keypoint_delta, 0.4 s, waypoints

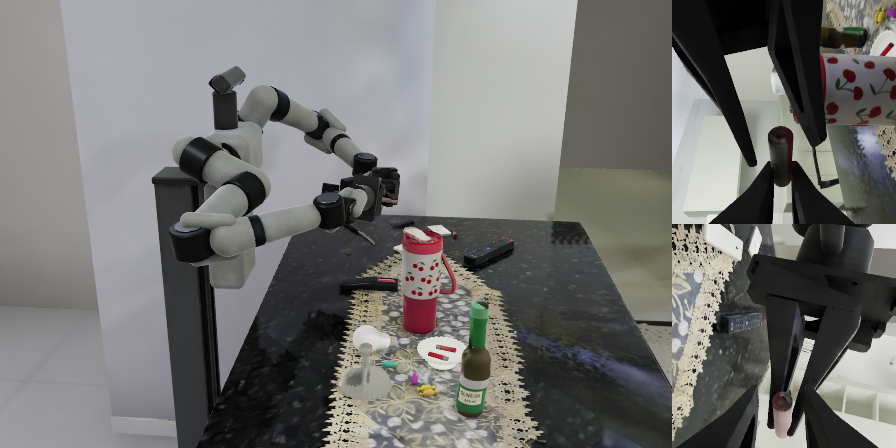R 104 536 1642, 46 31 83, 14 -95 27, 24. L 138 541 1650, 25 8 -96, -9 99 6, 9. Camera 800, 0 34 94, 100 0 0

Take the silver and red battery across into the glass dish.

R500500500503482505497517495 L500500500500495500499504500
